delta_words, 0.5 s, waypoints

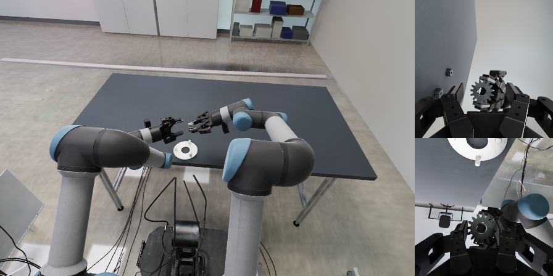R -45 737 802, -90 44 -3, 8 8 -99, 40. L -112 736 798, 87 7 49, -1 -99 17, 62. Camera 947, 2 71 70, 100 -3 0

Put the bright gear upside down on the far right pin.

R left 8 down 33 away 20 tipaway 24 ccw 23 tipright 13 close 39 L left 60 down 1 near 5 tipaway 0 open 1
